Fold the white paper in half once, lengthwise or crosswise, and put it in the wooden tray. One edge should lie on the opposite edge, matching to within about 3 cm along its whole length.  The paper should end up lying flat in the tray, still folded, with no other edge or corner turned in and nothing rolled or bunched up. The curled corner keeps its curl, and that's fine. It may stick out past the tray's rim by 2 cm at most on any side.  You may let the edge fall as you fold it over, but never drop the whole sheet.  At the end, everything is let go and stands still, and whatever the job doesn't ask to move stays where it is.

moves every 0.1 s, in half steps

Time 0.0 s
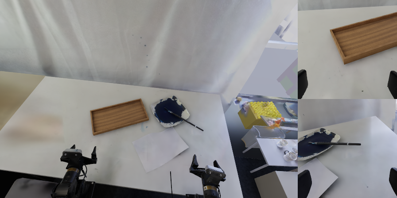C551 R578690309515527595597515480100 L423694322497541591599511498100

L515482509492510501494
L531464515486518503494
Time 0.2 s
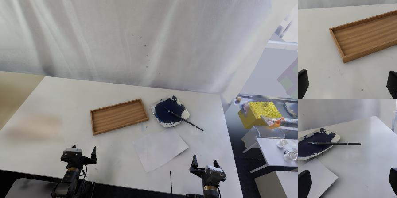C551 R578690309515527595597515480100 L424694322499543590599512496096

L553444533478530506488
L566432546476536506491
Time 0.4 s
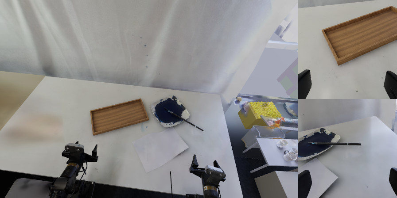C551 R578690309515527595597515480100 L428689325505549587598513487089

L573442554476536506487
L573454556478534504491
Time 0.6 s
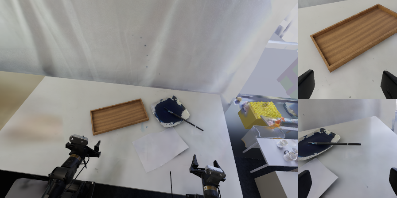C551 R578690309515527595597515480100 L434684329513555582596514476080

L565468548480528504500
L565478548480528506491
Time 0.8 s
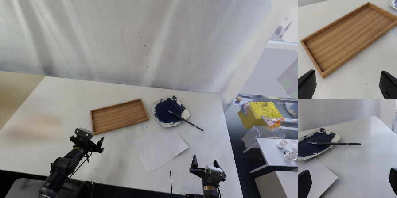C551 R578690309515527595597515480100 L439682333518560578594514468076

L571484550482528506491
L575488553482530506500
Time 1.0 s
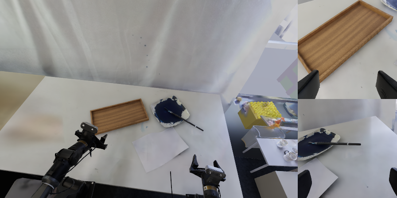C551 R578690309515527595597515480100 L444681338523565573591514460070

L579496553482528504492
L581502551482528504492
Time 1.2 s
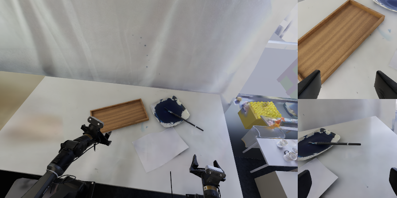C551 R578690309515527595597515480100 L448681341526568569588514454066

L583506549484526503495
L564506536488520503500
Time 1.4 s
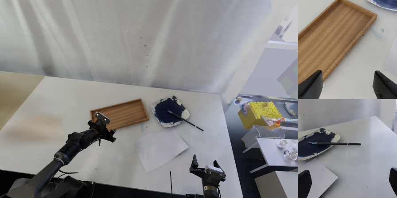C551 R578690309515527595597515480100 L454682345529572563584512447062

L563512532488520503492
L569518532488522503493
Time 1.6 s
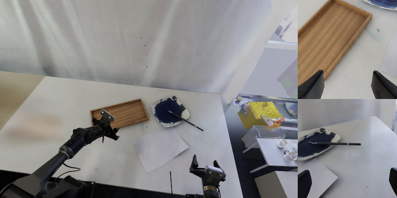C551 R578690309515527595597515480100 L460684349532575558580511441057

L579524535486524503500
L565518528490518503500
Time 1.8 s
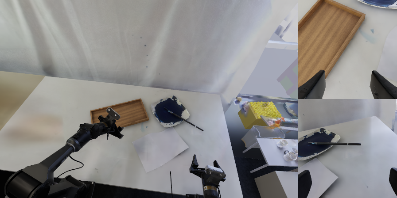C551 R578690309515527595597515480100 L466686352534578553576510436055

L566522522490518503493
L570528522490520503493
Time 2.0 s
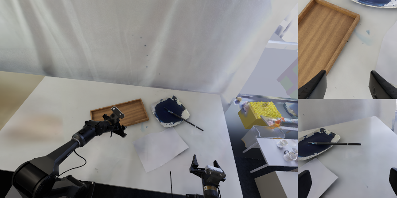C551 R578690309515527595597515480100 L470688353536579549573510432051

L578536523488522503500
L564528518490518503500
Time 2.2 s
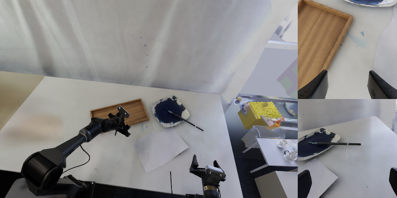C551 R578690309515527595597515480100 L476692355537581545569508428049

L566532514490516503493
L569536512490518503493
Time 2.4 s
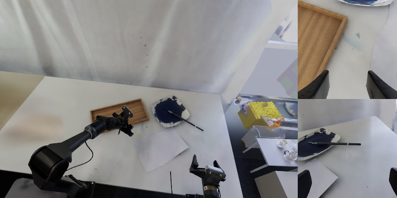C551 R578690309515527595597515480100 L480694357538583541565508425044

L577544511488520503500
L563536508492516501500
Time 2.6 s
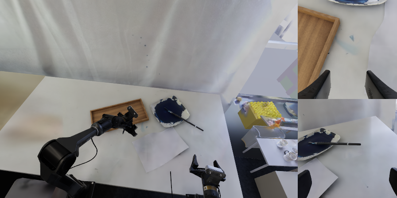C551 R578690309515527595597515480100 L486699358539585536561506421043

L563538504492516501500
L566544500492516503500
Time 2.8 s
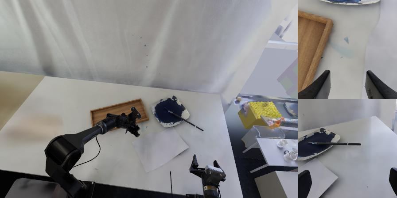C551 R578690309515527595597515480100 L490702358539586533558505419043

L572548502490518503500
L560540499492514503500
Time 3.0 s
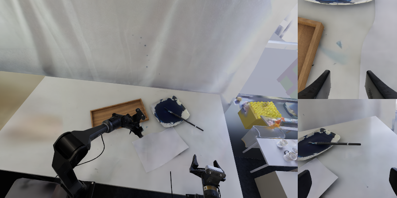C551 R578690309515527595597515480100 L495707358539587529554504416043

L552536497494514501500
L546532494494512501500
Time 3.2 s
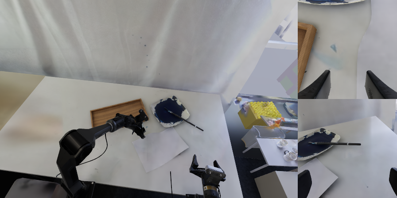C551 R578690309515527595597515480100 L498710358539588526551503414043

L542530494494510501500
L538524495496508500500
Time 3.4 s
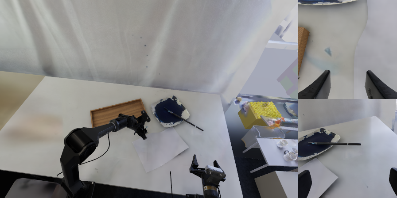C551 R578690309515527595597515480100 L501713358539589524549502413043

L532518493496508500500
L528514494496506498500
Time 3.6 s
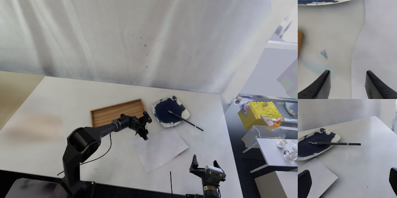C551 R578690309515527595597515480100 L503714358539589523547502412043

L526512494496506498500
L524510496496506498500
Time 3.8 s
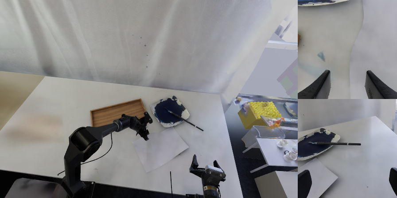C551 R578690309515527595597515480100 L504716358539589522546501411043

L524510494496506498500
L522510494
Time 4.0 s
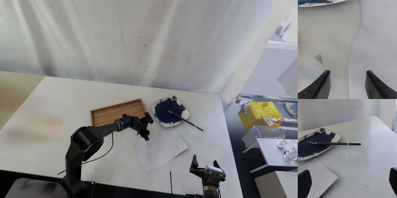C551 R578690309515527595597515480100 L505717358539590521545501411043

L520508494
L516504495
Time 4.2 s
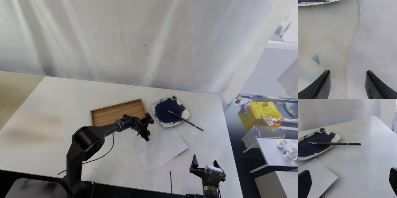C551 R578690309515527595597515480100 L505718357539590520545500410043

L514498497
L512496499
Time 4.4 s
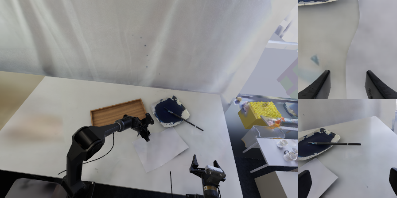C551 R578690309515527595597515480100 L506718357539590520544500410043

L512496499
L510496499
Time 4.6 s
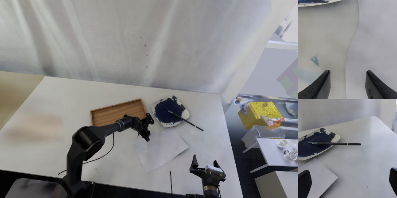C551 R578690309515527595597515480100 L506718357540590520544500410043

L508496499
L506498499
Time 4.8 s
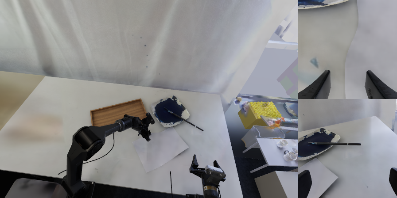C551 R578690309515527595597515480100 L507717357540589520544500410043

hold
hold
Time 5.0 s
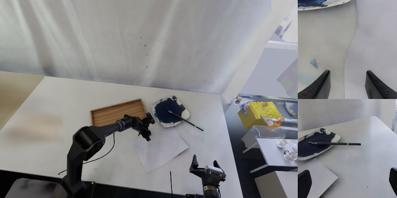C551 R578690309515527595597515480100 L507717357541589520544500410043

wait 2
L506518501499504506500
L512532505497506508500
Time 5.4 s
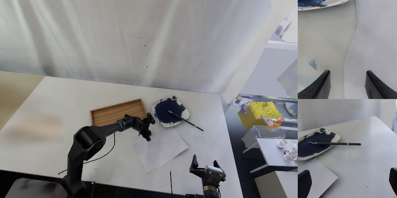C551 R578690309515527595597515480100 L508718357540590519543500410043

L512530505497506508500
L508532503497504506500
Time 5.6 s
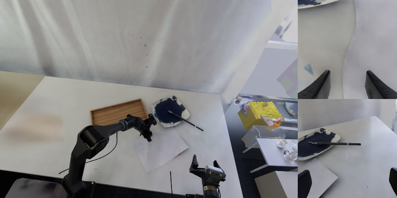C551 R578690309515527595597515480100 L509722358538591517541499409043

L506528503499502506500
L507526505
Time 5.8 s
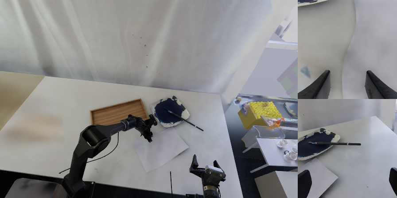C551 R578690309515527595597515480100 L510724358537591516540499409043

L505524506498502504500
L505520506
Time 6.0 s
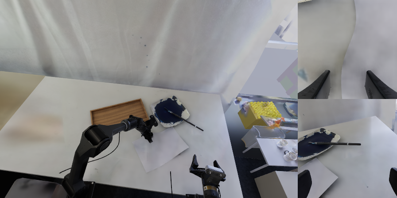C551 R578690309515527595597515480100 L510726358536592515540499408043

L503518506500500504500
L502512504
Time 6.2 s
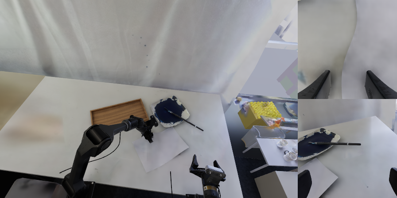C551 R578690309515527595597515480100 L511727358536592514540499408043

L502512504
L500512504
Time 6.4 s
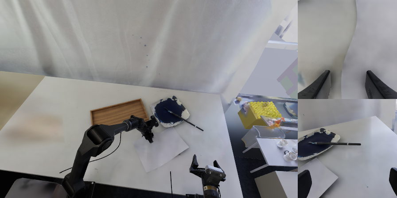C551 R578690309515527595597515480100 L511728358535592514540499408043

L498514504
L498512504502500502460
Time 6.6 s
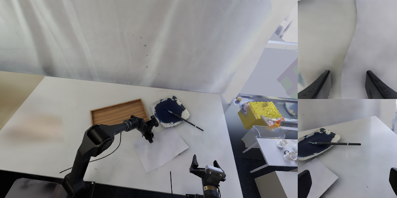C551 R578690309515527595597515480100 L511728358536592514539499408035

L498512502502500502460
L496512504500498502473
